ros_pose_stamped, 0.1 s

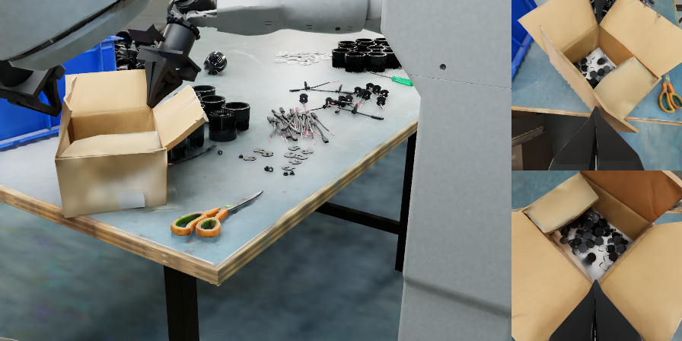R 583 43 115, -2 65 -76, 100 2 0, 0. L 569 264 160, 7 -63 -77, -99 -10 -1, 0. Camera -167 820 426, 52 -76 -39, -83 -56 0
right_pose: {position: {x: 0.5829, y: 0.0429, z: 0.1150}, orientation: {x: -0.656, y: -0.670, z: -0.241, w: 0.249}}
right_gripper: {position: 0.0000}
left_pose: {position: {x: 0.5694, y: 0.2635, z: 0.1596}, orientation: {x: 0.698, y: -0.632, z: 0.252, w: 0.223}}
left_gripper: {position: 0.0000}

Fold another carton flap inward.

right_pose: {position: {x: 0.5806, y: 0.0433, z: 0.1051}, orientation: {x: -0.658, y: -0.670, z: -0.239, w: 0.246}}
left_pose: {position: {x: 0.5537, y: 0.2497, z: 0.1437}, orientation: {x: 0.687, y: -0.642, z: 0.248, w: 0.232}}
